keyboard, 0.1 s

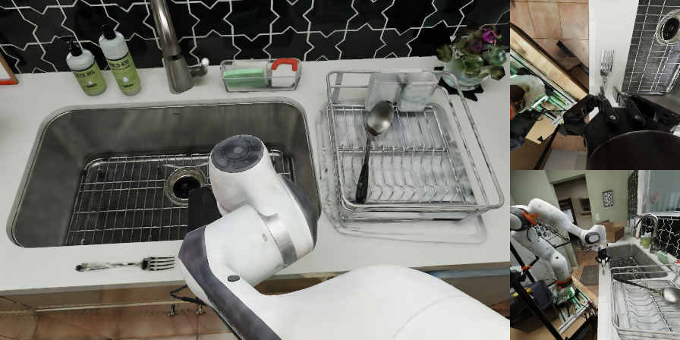R -10 714 251, 4 100 -2, -7 2 100, 27. Camera 995, -1 85 53, 100 1 0

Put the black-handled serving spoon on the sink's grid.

> d11 r23 w10 q6 x1
